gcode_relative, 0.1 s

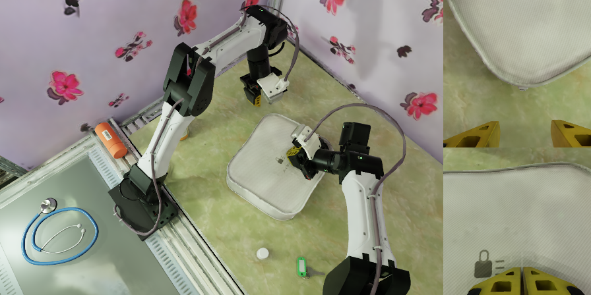R 376 127 101, -19 73 -66, 97 24 -1, 0. L 426 299 122, -6 -42 -91, -98 19 -3, 35. Camera 30 2 837, 25 32 -91, 78 -62 0

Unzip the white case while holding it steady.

T2 G91 G1 X0.2 Y0.1 Z1.1 A0.0 B0.0 C0.0 S36.0
